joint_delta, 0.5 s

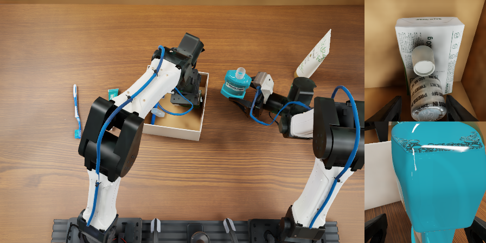R joints -4 124 44 51 -63 -25, 411 -130 59, 47 86 -22, 88 -48 -1, 70. L joints -28 124 95 -52 10 -109, 388 12 63, 6 -24 -97, 99 -13 9, 42. Camera 31 37 927, 30 0 -95, 1 -100 0

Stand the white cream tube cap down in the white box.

R379151410181649529499 L551417558402494601500
